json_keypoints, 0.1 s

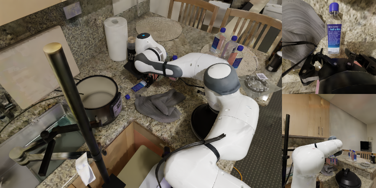R 455 541 55, 0 -1 -100, 22 98 -1, 88. Camera -211 70 890, 53 39 -75, 59 -81 0
{"arm": {"points": [455.0, 541.4, 175.4, 443.3, 487.7, 55.8, 467.3, 593.4, 55.1]}}

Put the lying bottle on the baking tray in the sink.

{"arm": {"points": [453.5, 544.7, 163.2, 442.0, 491.9, 43.2, 463.0, 598.2, 43.3]}}
